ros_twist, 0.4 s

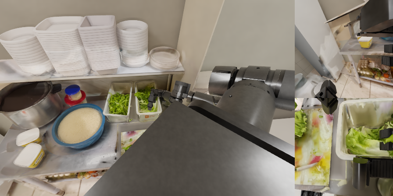R 406 -557 144, 4 58 -82, -27 79 55, 118, tips -60 -31 151, -98 -163 147, -75 -185 143, -6 -90 64. L 437 390 193, 80 33 -50, 32 -94 -11, 129, tips -62 47 147, -94 192 126, -74 219 119, -11 105 32. Base. Head -48 48. Camera 36 -44 893, 43 -53 -73, -77 -64 1

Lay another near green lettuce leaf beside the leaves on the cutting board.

right_twist: {linear: {x: -0.004, y: -0.001, z: -0.030}, angular: {x: 0.00, y: 0.00, z: 0.01}}
right_gripper: {position: 0.120}
right_thumb: {thumb_x: 0.000, thumb_y: 0.000, thumb_z: 0.000}
right_index: {index_x: 0.000, index_y: 0.000, index_z: 0.000}
right_middle: {middle_x: 0.000, middle_y: 0.000, middle_z: 0.000}
right_ring: {ring_x: 0.000, ring_y: 0.000, ring_z: 0.000}
left_twist: {linear: {x: 0.000, y: 0.000, z: 0.000}, angular: {x: 0.00, y: 0.00, z: 0.00}}
left_gripper: {position: 0.129}
left_thumb: {thumb_x: 0.000, thumb_y: 0.000, thumb_z: 0.000}
left_index: {index_x: 0.000, index_y: 0.000, index_z: 0.000}
left_middle: {middle_x: 0.000, middle_y: 0.000, middle_z: 0.000}
left_ring: {ring_x: 0.000, ring_y: 0.000, ring_z: 0.000}
cmd_vel: {linear: {x: 0.000, y: 0.000}, angular: {z: 0.000}}
head: {pan: 0.00, tilt: 0.00}
